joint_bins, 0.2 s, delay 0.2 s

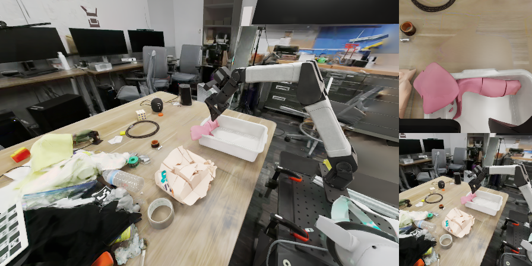R joints -14 132 120 -46 -5 -8, 528 -119 172, 54 -4 -84, -7 -100 0, 74. Camera 307 530 541, 36 -73 -58, -89 -46 2

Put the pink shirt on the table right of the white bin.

127 129 129 128 128 127 253
